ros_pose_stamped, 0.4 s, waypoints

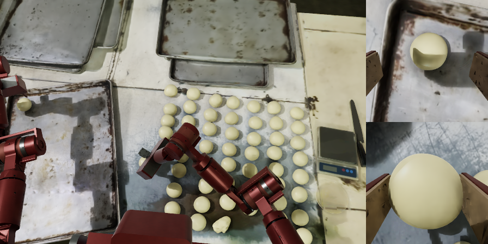R 384 111 74, 18 38 -91, 90 -44 -1, 49. L 599 685 94, 25 13 -96, 43 -90 -1, 74. Camera 22 -39 1114, 46 3 -89, 9 -100 2
right_pose: {position: {x: 0.3838, y: 0.1110, z: 0.0738}, orientation: {x: -0.830, y: -0.514, z: -0.180, w: 0.118}}
right_gripper: {position: 0.0494}
left_pose: {position: {x: 0.5994, y: 0.6851, z: 0.0938}, orientation: {x: -0.966, y: -0.218, z: -0.136, w: 0.034}}
left_gripper: {position: 0.0738}

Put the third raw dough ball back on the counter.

right_pose: {position: {x: 0.3767, y: 0.1177, z: 0.0686}, orientation: {x: -0.823, y: -0.526, z: -0.180, w: 0.118}}
right_gripper: {position: 0.0467}
left_pose: {position: {x: 0.5993, y: 0.6853, z: 0.0939}, orientation: {x: -0.966, y: -0.218, z: -0.136, w: 0.034}}
left_gripper: {position: 0.0740}
